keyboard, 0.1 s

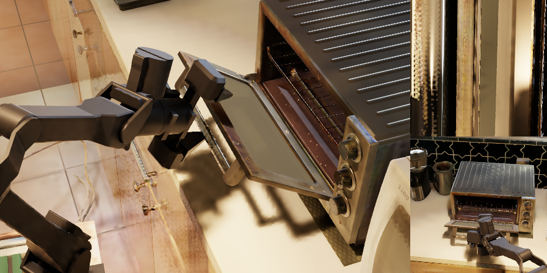R 16 742 887, 67 46 58, 45 -88 18, 85. Camera 902, 0 67 75, 100 0 0

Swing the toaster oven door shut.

> d7 r12 w2 x1
